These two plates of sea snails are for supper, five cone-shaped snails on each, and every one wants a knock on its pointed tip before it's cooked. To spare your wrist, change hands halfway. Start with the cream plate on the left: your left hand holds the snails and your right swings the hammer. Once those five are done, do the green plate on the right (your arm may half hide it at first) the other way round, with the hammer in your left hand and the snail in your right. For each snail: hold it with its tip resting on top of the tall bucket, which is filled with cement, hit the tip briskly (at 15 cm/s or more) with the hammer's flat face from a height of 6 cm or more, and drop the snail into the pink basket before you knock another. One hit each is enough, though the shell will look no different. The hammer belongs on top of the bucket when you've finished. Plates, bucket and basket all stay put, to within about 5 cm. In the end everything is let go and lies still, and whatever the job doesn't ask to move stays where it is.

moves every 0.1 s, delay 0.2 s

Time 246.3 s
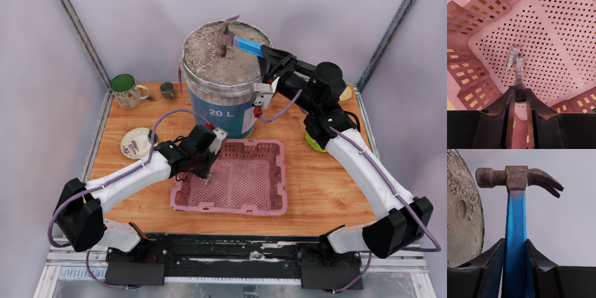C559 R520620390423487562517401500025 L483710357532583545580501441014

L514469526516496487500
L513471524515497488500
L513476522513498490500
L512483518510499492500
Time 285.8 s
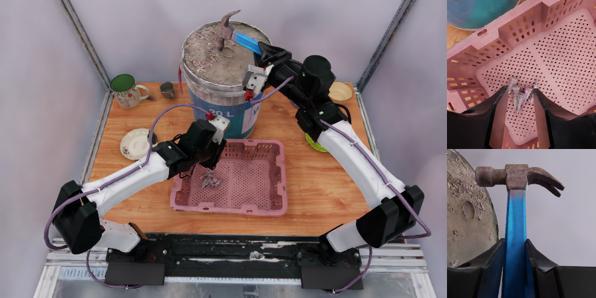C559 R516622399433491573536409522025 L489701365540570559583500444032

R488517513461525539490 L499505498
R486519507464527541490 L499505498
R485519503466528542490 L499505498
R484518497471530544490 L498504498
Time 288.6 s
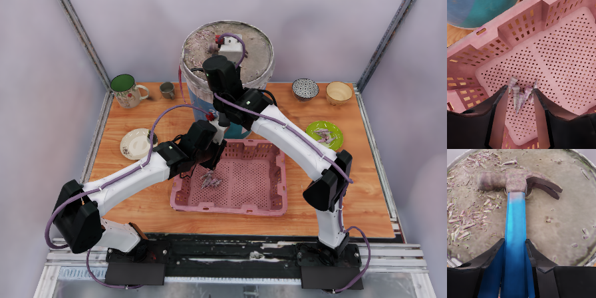C559 R498645403502520598600505497025 L489702365539571558582501443032

R502505498498499497490
R501505498498499497490
R501505499498499497490
R500505500
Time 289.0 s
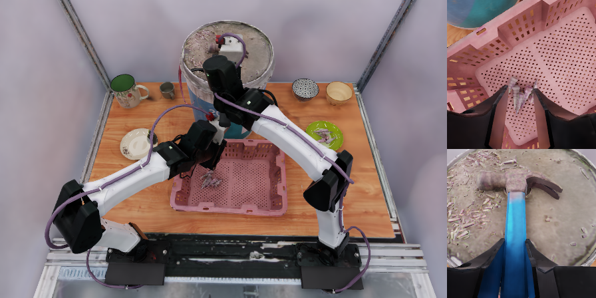C559 R499645402502520598600505497025 L489702365539571558582501443032

R500505500
R500505500
R500504501
R499504501
R499504501
R499504501499500498529
R499504501499500498529
R499503501499500499527
R496502502
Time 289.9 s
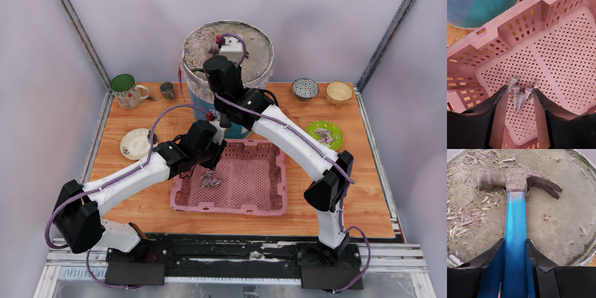C559 R500645402503522598600501496049 L489702365539571558582501443032

R494502503
R495502503
R495502503
R495502503
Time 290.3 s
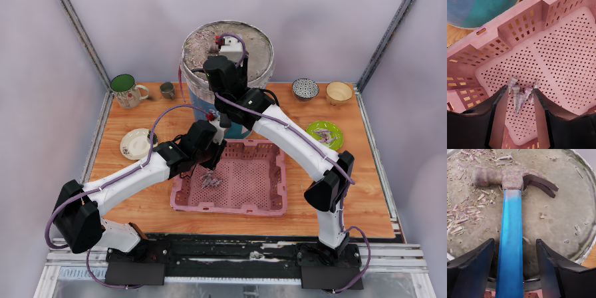C559 R500645401503522597600501497052 L489702365539571558582501443032

R496502503
R496502503
R497502503
R497501503
R498501502
R499501502
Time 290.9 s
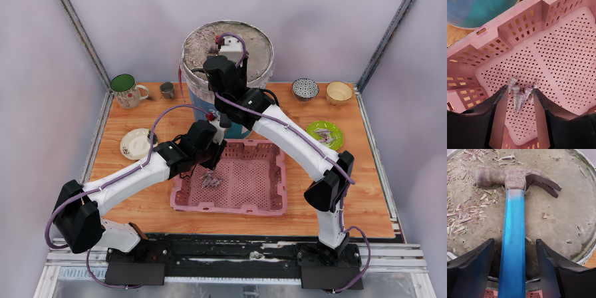C559 R499645401501522598600502498052 L489702365539571558582501443032

hold
hold
hold
hold
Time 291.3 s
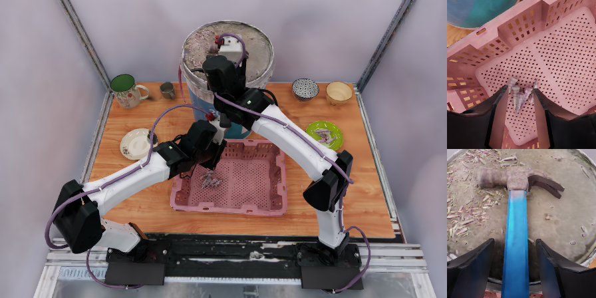C559 R498645402501522598600503498052 L489702365539571558582501443032

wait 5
R501485501503500503500
R500469501506500506500
R507444501510501513500 L496486508502498498520
R515421499514502518500 L492472516505495496520
R545436495506506518500 L484448527509491494515
R570461494497509516500 L478425537514488491500
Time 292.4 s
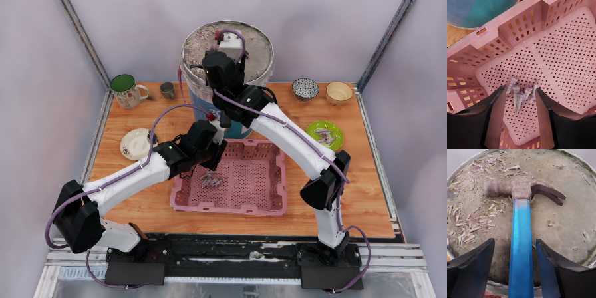C559 R497636403500516599599510498052 L489702365539571558583501444051

R589495490487511513500 L471406540517486489500
R597505481482512513500 L465402536519485489500
R592515474480513515500 L457407527517484492500
R584523472479514517500 L454413521516484493500
